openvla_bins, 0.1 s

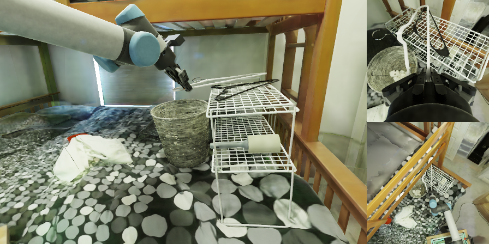R 11 -126 770, 59 62 52, 46 27 -85, 10. Camera 532, -3 -95 -32

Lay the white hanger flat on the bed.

108 130 122 128 132 131 0
